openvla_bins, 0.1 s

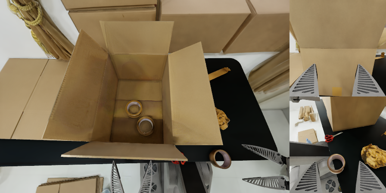R 416 272 496, -64 12 76, 30 -87 39, 119. L -45 243 435, -1 -84 53, 100 -1 0, 120. Camera 698, 0 -40 -91

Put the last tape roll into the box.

128 129 129 128 128 128 255 128 128 128 128 128 128 254
